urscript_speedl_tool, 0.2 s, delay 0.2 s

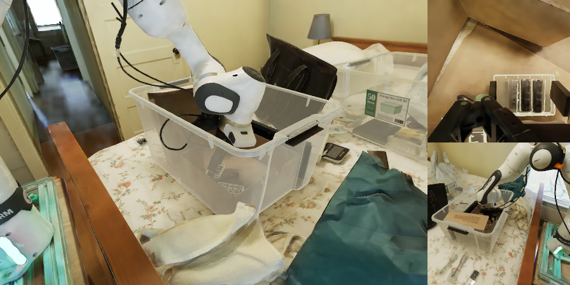R -22 500 686, -33 93 14, 36 -1 93, 64. Camera 538, -3 51 86, 100 5 0

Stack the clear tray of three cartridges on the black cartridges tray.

speedl(in_tool([0.067, 0.050, -0.162, 0.25, -0.01, -0.61]), a=5)
rq_move(187)
